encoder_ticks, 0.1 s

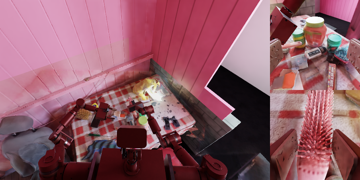R joints 162 -112 -98 -28 0 42 -5, 649 33 85, 67 33 -66, 45 -89 0, 36. L joints 21 65 -37 -62 -124 71 81, 471 178 197, -8 -95 -31, -100 8 -1, 73. Camera -80 -17 1224, 63 2 -78, 3 -100 0
3887,776,928,1730,2054,2530,1991,36,2287,2787,1629,1347,636,2856,2967,73

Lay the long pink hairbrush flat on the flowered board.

3889,775,931,1706,2054,2550,1990,8,2281,2789,1630,1355,635,2861,2963,74
